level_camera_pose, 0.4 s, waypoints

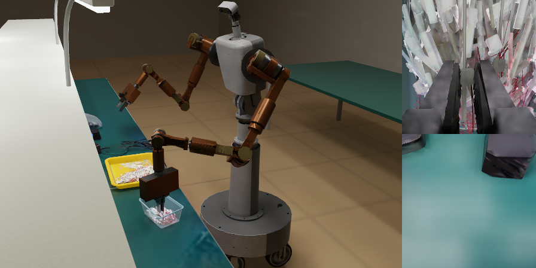R -479 685 2336, -61 75 -26, -37 2 93, 84. L -159 832 1425, 0 100 0, 74 0 67, 5. Base. Camera 879, 0 34 94, 100 0 0
R380671834439575474463502593084 L460708606500600500574500567005 B500500500

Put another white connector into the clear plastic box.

L460709606500600500574500567017
